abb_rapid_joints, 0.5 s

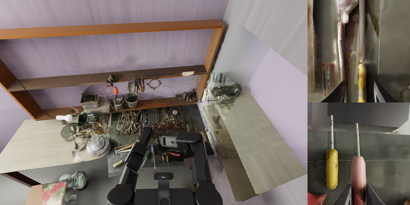R joints -77 9 114 -72 52 51 -62, 414 -43 52, -37 -3 -93, -8 100 1, 17. L joints 52 4 -34 34 28 26 -57, 650 100 32, 40 4 -92, 10 -99 0, 33. Camera -122 54 1273, 69 -2 -72, -2 -100 1
T_ROB_R: MoveAbsJ [-77.4,9.0,114.0,-72.1,51.9,51.3,-62.1], vmax, fine, tool0;
T_ROB_R: g_MoveTo 16.9;
T_ROB_L: MoveAbsJ [52.1,3.8,-33.6,33.6,28.0,26.4,-57.5], vmax, fine, tool0;
T_ROB_L: g_MoveTo 32.8;

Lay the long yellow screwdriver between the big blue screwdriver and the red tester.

T_ROB_R: MoveAbsJ [-74.1,8.3,113.9,-68.9,55.0,50.0,-61.8], vmax, fine, tool0;
T_ROB_R: g_MoveTo 0.0;
T_ROB_L: MoveAbsJ [55.0,6.3,-32.4,23.4,29.4,23.6,-52.3], vmax, fine, tool0;
T_ROB_L: g_MoveTo 34.0;
